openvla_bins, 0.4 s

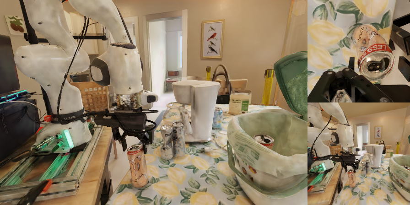R -66 166 523, 5 93 36, -97 -4 24, 72. Camera 426, -5 -96 -27

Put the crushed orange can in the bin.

128 129 128 128 128 128 208
